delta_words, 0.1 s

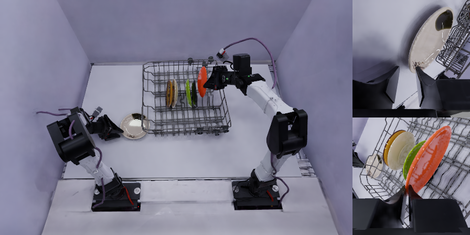R 143 747 610, -72 50 49, 69 47 54, 5. L -284 928 448, 59 71 39, 61 -70 37, 33. Camera 953, 0 87 50, 100 0 0

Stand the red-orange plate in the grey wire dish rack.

R right 6 down 49 away 4 tipnear 7 cw 1 tipright 2 close 5 L right 10 down 6 away 6 cw 2 open 1
